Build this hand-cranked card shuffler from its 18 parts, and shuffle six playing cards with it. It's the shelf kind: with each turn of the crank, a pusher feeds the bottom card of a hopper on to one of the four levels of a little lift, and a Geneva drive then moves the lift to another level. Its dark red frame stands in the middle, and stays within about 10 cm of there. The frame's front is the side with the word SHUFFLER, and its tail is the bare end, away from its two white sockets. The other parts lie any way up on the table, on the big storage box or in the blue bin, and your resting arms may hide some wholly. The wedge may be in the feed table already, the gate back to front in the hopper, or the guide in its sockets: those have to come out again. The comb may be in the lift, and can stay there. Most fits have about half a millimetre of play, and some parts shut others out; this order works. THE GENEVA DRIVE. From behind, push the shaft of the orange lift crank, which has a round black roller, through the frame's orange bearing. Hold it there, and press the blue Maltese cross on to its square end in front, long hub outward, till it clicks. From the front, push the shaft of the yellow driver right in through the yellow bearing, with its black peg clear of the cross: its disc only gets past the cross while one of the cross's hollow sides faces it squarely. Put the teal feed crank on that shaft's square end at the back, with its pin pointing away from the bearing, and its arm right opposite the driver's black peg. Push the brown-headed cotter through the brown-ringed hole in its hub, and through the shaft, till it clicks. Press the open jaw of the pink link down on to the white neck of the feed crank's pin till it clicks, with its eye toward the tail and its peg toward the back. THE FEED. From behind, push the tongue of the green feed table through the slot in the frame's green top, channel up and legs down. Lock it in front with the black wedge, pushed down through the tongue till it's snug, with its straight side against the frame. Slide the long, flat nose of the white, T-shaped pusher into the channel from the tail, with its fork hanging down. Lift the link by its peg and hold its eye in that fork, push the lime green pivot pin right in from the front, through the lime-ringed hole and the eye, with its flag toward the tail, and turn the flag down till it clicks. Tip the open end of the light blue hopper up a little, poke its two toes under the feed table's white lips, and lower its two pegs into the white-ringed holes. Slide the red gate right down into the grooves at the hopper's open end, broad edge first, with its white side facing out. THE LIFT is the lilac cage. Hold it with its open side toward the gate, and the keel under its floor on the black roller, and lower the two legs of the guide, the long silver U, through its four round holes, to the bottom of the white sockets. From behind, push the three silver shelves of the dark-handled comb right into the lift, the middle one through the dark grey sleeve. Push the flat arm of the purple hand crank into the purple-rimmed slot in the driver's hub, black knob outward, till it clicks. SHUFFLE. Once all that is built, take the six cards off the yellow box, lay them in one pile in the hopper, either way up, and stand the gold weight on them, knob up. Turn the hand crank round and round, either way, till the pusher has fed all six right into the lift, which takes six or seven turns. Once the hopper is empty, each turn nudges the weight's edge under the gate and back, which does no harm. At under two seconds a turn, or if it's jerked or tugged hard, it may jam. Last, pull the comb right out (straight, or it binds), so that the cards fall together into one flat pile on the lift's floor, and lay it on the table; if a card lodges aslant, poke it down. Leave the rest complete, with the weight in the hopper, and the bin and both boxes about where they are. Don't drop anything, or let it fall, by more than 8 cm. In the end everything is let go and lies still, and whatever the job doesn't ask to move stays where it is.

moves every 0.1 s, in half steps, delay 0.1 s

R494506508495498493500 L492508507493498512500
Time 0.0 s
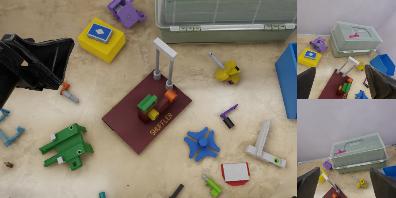C570 R569594298496493600595532507090 L459611316536506593585456471091

R487514516490496485500 L481516515488496523500
R471540546469486465500 L452532526466494555500
R458558570450478449500 L424548537449492579500
R464576597434472445500 L408538544443492585500
R467596609422466447500 L407538543443496578500
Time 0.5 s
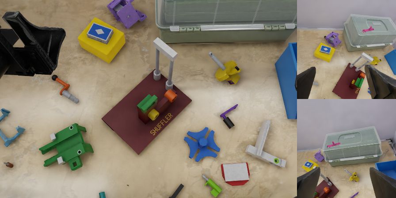C570 R567599307495510599598518503090 L453611322527526593594473480091

R488594595427468463500 L422538522453498559500
R505576575440474477500 L440526502466502543500
R509548539460478490500 L466516482480504525500
R508508506481484497500 L480506482490504515500
R499480493498486499500 L486506488494502508500
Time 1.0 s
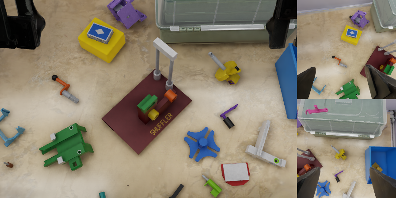C570 R567619329492555583600501509090 L443615329513553584599498486091

R496474491504490500500 L490504493
R497476494504492500500 L491498495
R499476497507496499500 L494496499
R501474498507496499500 L496494500
R500472500509496500500 L497496501
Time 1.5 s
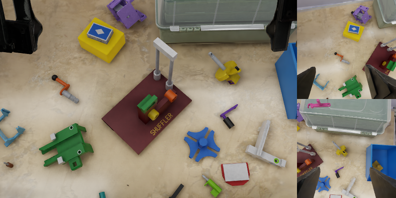C570 R567620328488558581599502513090 L441616328512556582599500486091

R500474500507498499500
R500484500
R500494500
hold
hold
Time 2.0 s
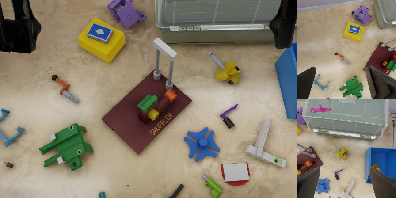C570 R567616327487555583599501514090 L441616328512556582599500485091

hold
R498514487493500501500 L502512488494500499500
R495524475488500501500 L504524475487498500500
R493558433470502500500 L504558432470498500500
R493588394454504501500 L507588393454496501500
R495610357443504497500 L504606357444496502500
R499614336438506497500 L502610335441496505500
R509600344445506493500 L492596344446494508500
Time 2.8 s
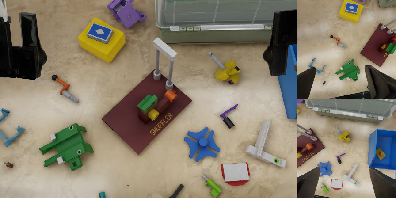C570 R565627315487570570599502516090 L442627315512571570599498484091

R511590356450508492500 L488588357451494510500
R513568394461508493500 L486566395463494510500
R512552422470508493500 L487552423472494510500
R511534454480508494500 L489532453482494508500
R507526470487506495500 L493522471488496505500
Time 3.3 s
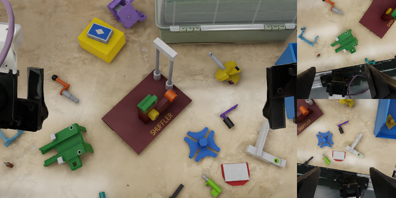C570 R566638295489584553599503516090 L442638295510585552599498485091

R507520479490506497500 L492518480493496505500
R507518483494506499500 L492516485494496503500
R507516483495506497500 L494514486495496504500
R506516485495506497500 L493512487495496504500
R504510488496506498500 L493510487495498504500
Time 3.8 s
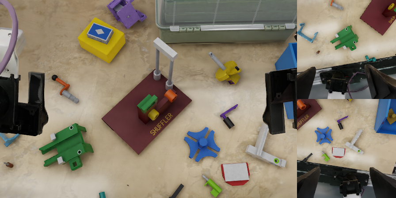C570 R566640292491586550599502515090 L441639294509586550599498486091

R504506493 L496506491
R502504496 L497504496
hold
hold
hold
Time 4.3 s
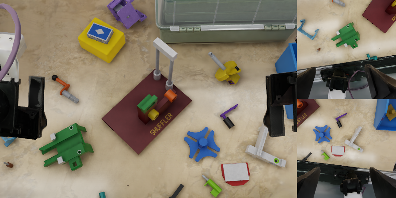C570 R567641291492587549599502512090 L441641292507587548599500487091

hold
R493500510504496502500
R488500518504494505500
R466500550515488510500
R446496580527480517500
R411492625545468526500
R383484655557456533500
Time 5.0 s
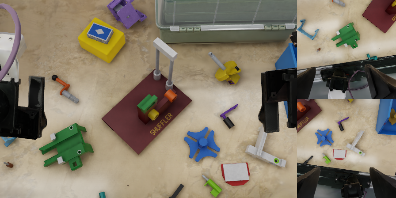C570 R564642295489585552599504515090 L441641292507587548599500487091

R362478669569448537500
R352470671576444536500
R345462660583440535460
R340448651591436537460
R346460627589440534471
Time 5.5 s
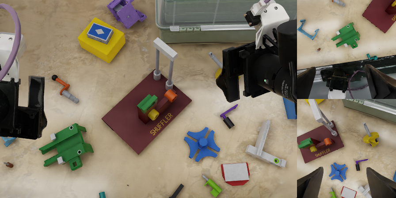C570 R543648319460563567590513542065 L441641292507587548599500487091

R352476603583442531500
R375492574567452522500
R396498558554462518500
R429484544543474514500
R450476534535482512500
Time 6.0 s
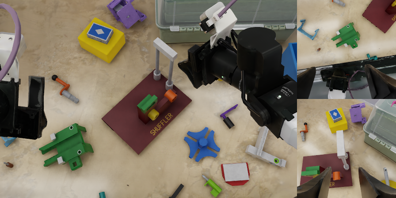C570 R522657333436538567574508566050 L441641292507587548599500487091

R469468524527488510500
R477468517521490507500
R483474511516490504500
R485482508514492503500
R485484508512492502500
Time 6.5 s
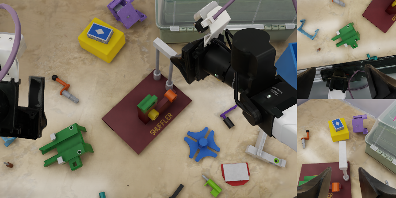C570 R518656336433530568572505569050 L441641292507587548599500487091

R485484508512492502500
R487488507511492501500
R493490505508494502500
R496492503504496500500
R499494502
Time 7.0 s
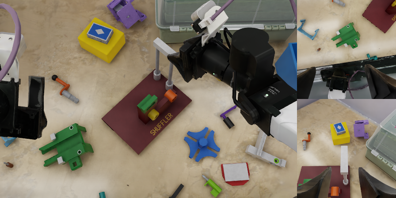C570 R516654337430526567570502572050 L441641292507587548599500487091

hold
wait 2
R499494511501504503500
R493490521503508504500
R482500534503508506500
R473504542505508507500
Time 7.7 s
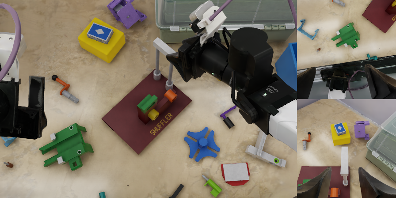C570 R515656337430526566569502572050 L441641292507587548599500487091

R476492537507506508500
R477488531507506508500
R480478528507506508500
R479478527507506508500
R478486524505506507500
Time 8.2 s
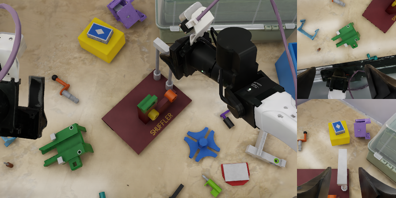C570 R512662342430527566569502572050 L441641292507587548599500487091

R485482519505506507500
R488482514503504506500
R492480511503504506500
R490486510502502505500
R490490510
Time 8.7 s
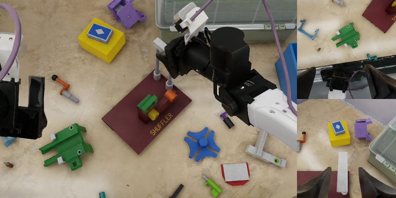C570 R510664343430527566569501572050 L441641292507587548599500487091

R489494508
R492488507
R493484505
R494484506
R495488504
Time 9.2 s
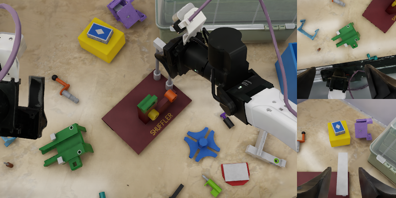C570 R509665344430527566569501572050 L441641292507587548599500487091

R495488504
R495490504
R496490503
R498490504
R500492504
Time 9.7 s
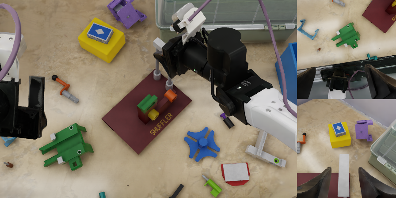C570 R509664344430526566569502572050 L441641292507587548599500487091

R500492504
R499492502
R499494502
R499494502
R499496502
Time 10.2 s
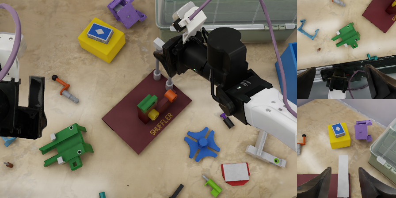C570 R509664344431526567570503571050 L441641292507587548599500487091

hold
hold
hold
hold
R501502498499498497460
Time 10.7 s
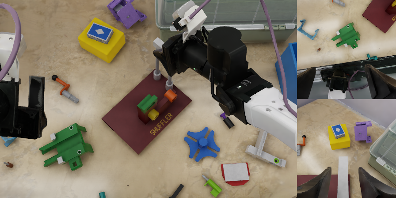C570 R509663345431525567570502571050 L441641292507587548599500487091

R501502498499498497460
R500502500499500497462
R501504498499500497484
R501504498499500497484
R501504498498500499484
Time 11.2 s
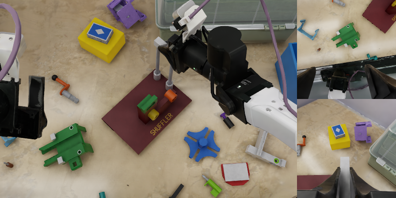C570 R508663345431525567570502571016 L441641292507587548599500487091

hold
hold
hold
R501504498
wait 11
R500500500500500500507
R500498500
R500494500
R500492500
R500488500
R500484500
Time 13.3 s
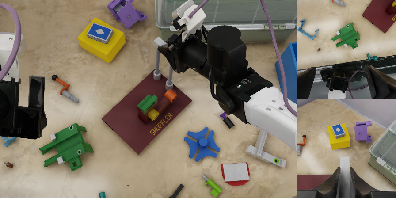C570 R508663345431526567570502571016 L441641292507587548599500487091

R500480500
R500474500
R500468500
R500464500
R500458500505500503500
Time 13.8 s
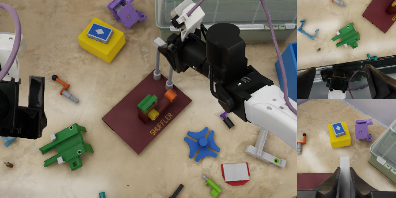C570 R508663344431529566570503571016 L441641292507587548599500487091

R500452500507500504500
R500446500508500506500
R499440502510500507500
R499436502511500508500
R499432502513500509500
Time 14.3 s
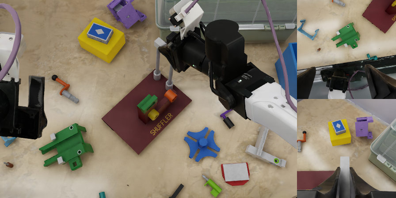C570 R509663344432532565570503572016 L441641292507587548599500487091

R501426503513502509500
R500424504515502510500
R500422504517502511500
R498418504518500514500
R498418504518500514500
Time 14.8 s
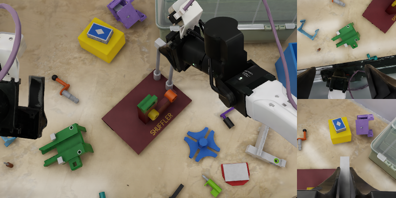C570 R509663344432535565570504571017 L441641292507587548599500487091

R497418505518500514500
R499420506518502512500
R500500500500500500500
hold
hold
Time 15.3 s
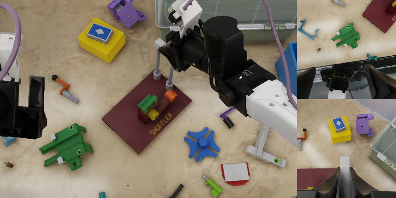C570 R509663344432536564570504571017 L441641292507587548599500487091

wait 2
R499498502505500503500
R498498504508500506500
R497500505511500508500
R496500507515500510500
R496500507516500513500
R496498507514500512500
R497498505510500512500
R497496505505500507500
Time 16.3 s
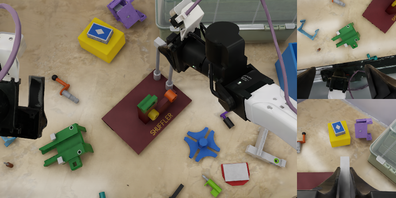C570 R508663344431529566570502572016 L441641292507587548599500487091

R498496504503500506500
R498492504504500505500
R498492504505500503500
R498488504508500502500
R498486504510500503500
R500484504512500504500
R498482504511500506500
R498480504511502508500
R498478504510502510500
R500476504510500512500
R498474504508500511500
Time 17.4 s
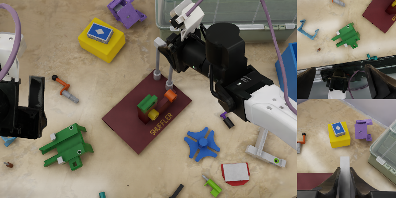C570 R508663344431529566570502572016 L441641292507587548599500487091

R500472504505500512500
R500472504503500511500
R498468504504500509500
R498464504506500506500
R498458504506500506500
R498452504507500508500
R500446504507500508500
R500440504509502509500
R500438504509502509500
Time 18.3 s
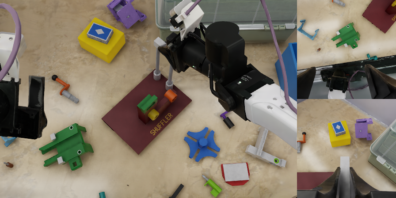C570 R508663344431530566570502572016 L441641292507587548599500487091

R498432504510500510500
R499426506512500511500
R499422506512502511500
R497418505514502512500
R497416505516502513500
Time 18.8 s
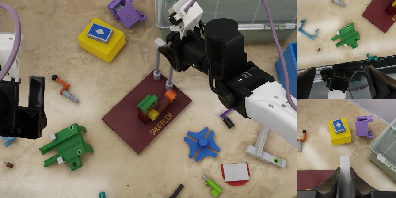C570 R509663344432533565570503572016 L441641292507587548599500487091

R498416508518500514500
R496416507518500514500
R496416507519500515500
R496416507519500515500
R496416507519500515500
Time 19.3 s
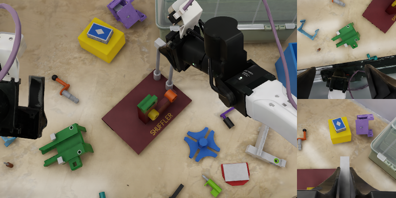C570 R509663344432535565570504571017 L441641292507587548599500487091

R496418507519502515500
R495418509519500515500
R495420509519500515500
R495422509519500515500
R500500500500500500500
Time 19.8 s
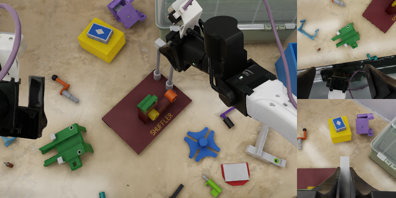C570 R509663344432536564570504571017 L441641292507587548599500487091

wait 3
R500502500
R499506502
R498506504504500505500
R497506505508500506500
R495506509511500508500
R494508511515500510500
R493506512516500513500
R495516509512500511500
R498526504502500505500
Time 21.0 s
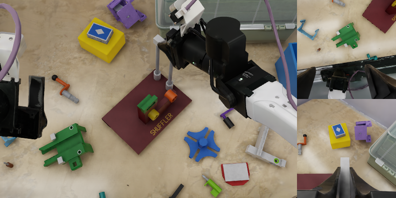C570 R508660345431529566570502572016 L441641292507587548599500487091

R499528502494500503500
R499526502496500500500
R499524502498500495500
R499522502501500494500
R499520502506500494500
R501518503509500496500
R501514503511500497500
R501512503511500501500
R501510503513500505500
R501508503510500507500
R501506503506500510500
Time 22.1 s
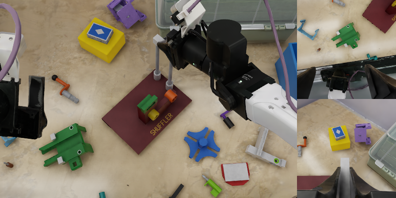C570 R508660345430526567570502572016 L441641292507587548599500487091

R501506503502500510500
R502512501495500509500
R501520498491500504500
R499526497488498498500
R498524499491498495500
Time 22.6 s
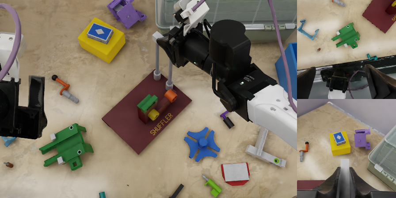C570 R508656345430521568570503571016 L441641292507587548599500487091

R498520499495500493500
R499518497495500493500
R503516499495500493500
R502520501495500493500
R502524501493500492500
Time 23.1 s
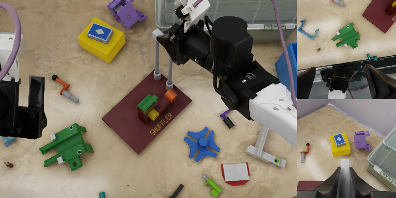C570 R508653345430520568570503571016 L441641292507587548599500487091

R502528501491500491500
R502530501491500491500
R503526499491500491500
R503522499493500492500
R503524499493500492500
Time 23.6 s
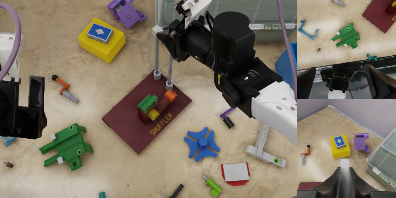C570 R507650345430520568570503571016 L441641292507587548599500487091

R502526501493500492500
R502532501493500492500
R501536503491500491500
R502540501491500491500
R501540503491500491500
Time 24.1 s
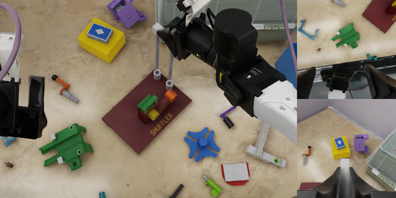C570 R508648345430520568570503571016 L441641292507587548599500487091

R501540503493500492500
R501540503493500492500
R501538503493500492500
R501536503495500493500
R501534503495500493500
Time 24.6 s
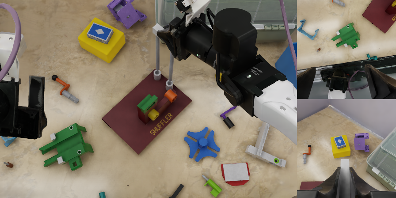C570 R508648345430522568570503571016 L441641292507587548599500487091

R500530504497500494500
R500530504496500495500
R501524503
R502516501
R503508499
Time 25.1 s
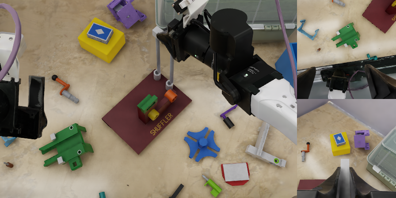C570 R507651346430524567570503572016 L441641292507587548599500487091

R503506499
R503506499
R503506499
R503506499
hold
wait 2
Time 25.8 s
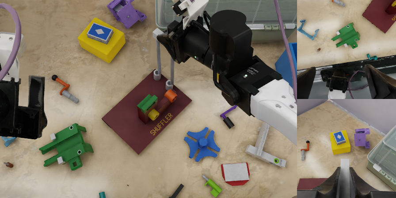C570 R508653345430525567570503572016 L441641292507587548599500487091

R500496500
R500496500
R500496500
hold
R498496499
R500492500500500500490
R502490501
R503476499496500498490
R502460496
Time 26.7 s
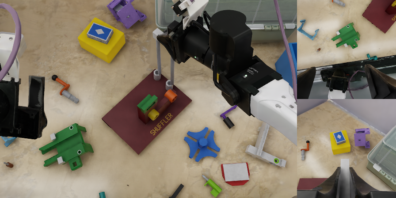C570 R508653345430525567570503572016 L441641292507587548599500487091

R499422506500500500490
R498380521510502503490
R504350531516504504490
R512344536520506504490
R529362536516510500490
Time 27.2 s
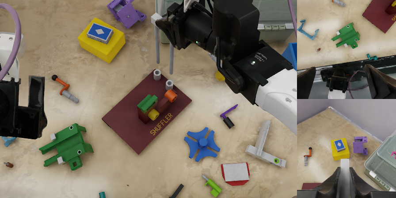C570 R507637347430521568570501572016 L441641292507587548599500487091

R538382534514512496490
R550394529512514490490
R559394525511516488490
R574394519513518484490
R584398513512520482490
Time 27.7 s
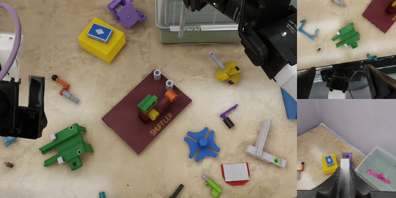C570 R514613353435513574574493567016 L441641292507587548599500487091

R602416504509524475490
R612432498503526470490
R626464490496530461490
R635490481488532455490
R635528472479530450490
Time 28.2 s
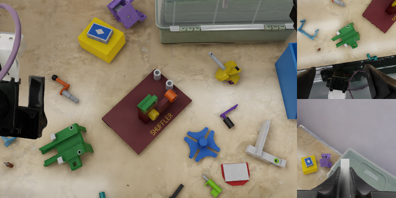C570 R533594354448514584582479554016 L441641292507587548599500487091

R634552465471528448490
R624574459465522447490
R614584452459518449490
R602590445456514451490
R594592439455510453490
